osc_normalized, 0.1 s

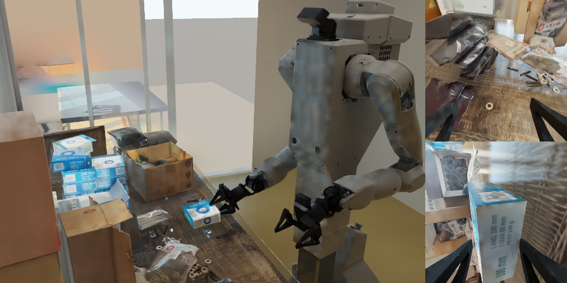R 387 -246 38, 91 -16 -38, -38 8 -92, 59. L 444 234 185, 93 -3 -36, -2 -100 3, 89. Base. Head -24 52. Camera 1203 945 867, -53 -78 -34, -83 56 0

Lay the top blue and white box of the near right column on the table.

[-0.003, 0.001, 0.001, 0.000, 0.000, 0.000, -0.30, 0.000, 0.000, 0.000, 0.000, 0.000, 0.000, -0.99, 0.000, 0.000, 0.000, 0.000, 0.000]
